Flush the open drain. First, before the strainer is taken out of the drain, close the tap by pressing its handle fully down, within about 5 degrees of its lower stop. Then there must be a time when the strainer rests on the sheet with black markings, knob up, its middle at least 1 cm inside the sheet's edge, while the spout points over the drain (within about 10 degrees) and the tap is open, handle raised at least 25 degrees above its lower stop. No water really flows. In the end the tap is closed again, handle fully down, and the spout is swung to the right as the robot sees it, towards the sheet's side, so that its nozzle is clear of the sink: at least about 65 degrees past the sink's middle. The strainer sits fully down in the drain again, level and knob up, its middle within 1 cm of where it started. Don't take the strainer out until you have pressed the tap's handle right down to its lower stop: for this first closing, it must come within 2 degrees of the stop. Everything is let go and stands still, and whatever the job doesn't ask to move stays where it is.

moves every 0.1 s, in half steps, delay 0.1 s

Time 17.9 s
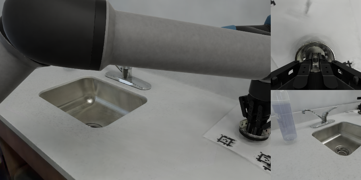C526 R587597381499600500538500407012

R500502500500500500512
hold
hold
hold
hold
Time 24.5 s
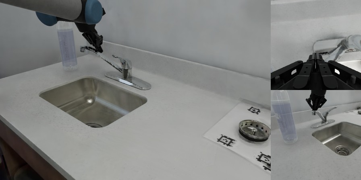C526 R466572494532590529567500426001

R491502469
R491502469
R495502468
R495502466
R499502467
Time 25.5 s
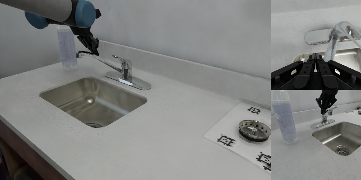C526 R465571480532590529567500426001

R505504468
R505504468
R507504469
R509504467
R511504470
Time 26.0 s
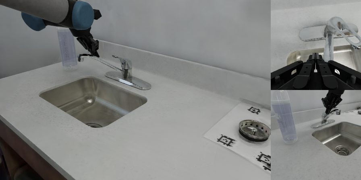C526 R466571473532590529567500426001

R511504470
R513504470
R513504468
R515504471
R517504471
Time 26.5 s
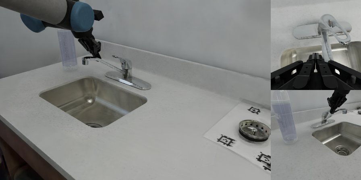C526 R469571466532590529567500426001

R516502475
R515498477
R507474487
R503452497
R505448497
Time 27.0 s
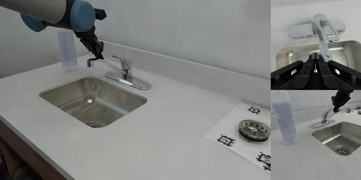C526 R471567463531590529567500426001

R510458490500502502499
R517480481
R521490478500504500499
R524502477
R524502477
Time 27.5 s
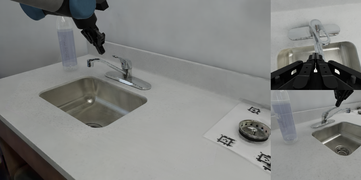C526 R475562459532591528566500425001

R524504477500502500499
R524504477
R522512483
R521518488500502500499
R517526498
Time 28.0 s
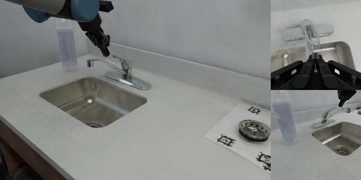C526 R479563455532590528565500424001

R513532505
R514532511
R515530516
R518518519500500498499
R521508523503500497499
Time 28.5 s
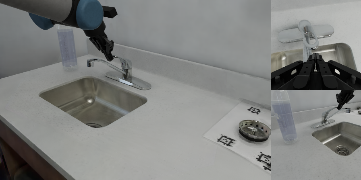C526 R482568457533590528565500424001

R521494523509500490499
R522490521511500486499
R520486519514500483499
R522486519514500485499
R522490521514500485499
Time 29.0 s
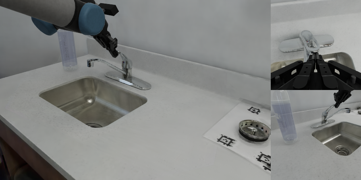C526 R487564462543583536564500424001

R522492521512500484499
R522496521512504484499
R522496519512508484499
R515502514506508491499
R510502509504506493499
